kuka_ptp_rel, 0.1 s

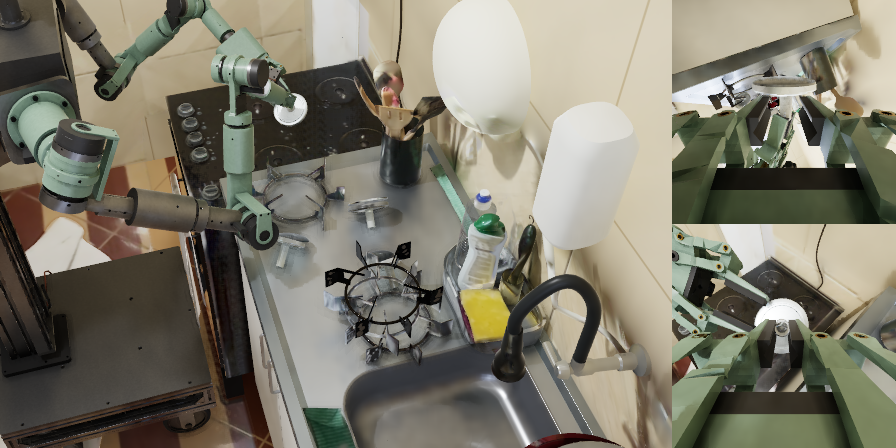R joints 152 -84 -99 -108 40 114 11, 490 -70 135, 48 48 -74, 71 -71 1, 13. L joints 59 108 -81 -106 -39 68 -126, 488 -12 113, 36 -90 -23, 87 24 42, 31. Camera 147 -1614 1430, 20 65 -74, 96 -29 0

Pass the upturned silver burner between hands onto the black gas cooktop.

R: PTP_REL {A1 -0.11, A2 0.19, A3 0.12, A4 -0.02, A5 0.41, A6 -0.07, A7 -0.23}
R: GRIP(0.0)
L: PTP_REL {A1 -0.54, A2 0.42, A3 0.05, A4 1.90, A5 0.08, A6 -1.18, A7 0.78}
L: GRIP(32.3)
